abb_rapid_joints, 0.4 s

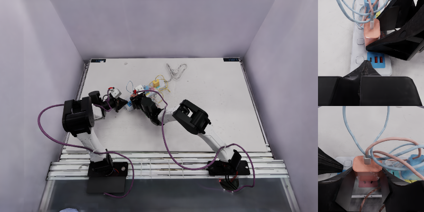R joints 54 143 86 49 18 3, 417 192 51, 79 59 -12, 60 -80 0, 42. L joints 12 108 38 37 61 30, 389 244 49, 58 -77 -27, -80 -60 1, 0. Camera -182 25 946, 51 2 -86, -1 -100 -2
T_ROB_R: MoveAbsJ [54.3,143.0,86.3,49.2,17.7,2.8], vmax, fine, tool0;
T_ROB_R: g_MoveTo 42.1;
T_ROB_L: MoveAbsJ [12.4,107.9,37.6,36.6,60.7,29.8], vmax, fine, tool0;
T_ROB_L: g_MoveTo 0.0;

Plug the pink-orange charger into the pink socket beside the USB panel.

T_ROB_R: MoveAbsJ [54.1,141.7,87.2,44.3,16.5,3.3], vmax, fine, tool0;
T_ROB_R: g_MoveTo 0.0;
T_ROB_L: MoveAbsJ [12.4,109.1,37.2,32.6,57.7,31.2], vmax, fine, tool0;
